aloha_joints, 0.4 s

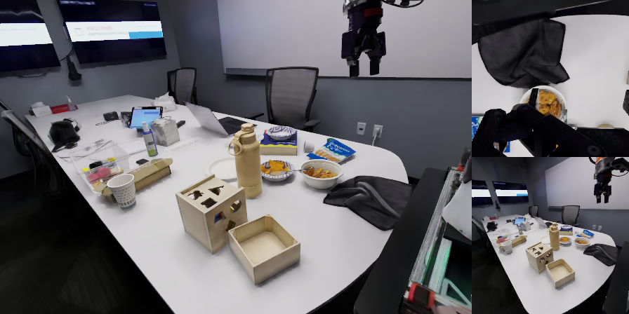R joints -10 -33 -10 -150 -2 106 -7, 294 -102 393, -19 13 -97, 21 97 9, 87. Camera 75 565 495, 67 -60 -43, -70 -71 -10
[-0.180, -0.569, -0.177, -2.611, -0.036, 1.849, -0.119, 1.00]

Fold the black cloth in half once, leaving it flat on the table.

[-0.388, -0.013, -0.189, -2.535, -0.303, 2.303, -0.268, 1.00]
